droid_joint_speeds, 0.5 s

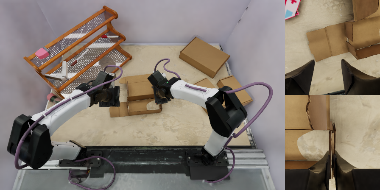R joints 39 103 66 -33 12 29, 296 -89 42, 39 5 -92, 14 -99 1, 8. L joints -27 78 51 -36 -1 -26, 259 157 91, 41 -20 -89, -8 -98 18, 51. Camera -114 13 861, 48 -1 -88, 0 -100 1

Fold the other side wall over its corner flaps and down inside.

[0.00, 0.00, 0.00, 0.00, 0.00, 0.00, 1.00, 0.01, 0.05, -0.09, 0.11, -0.03, -0.08, 0.36]
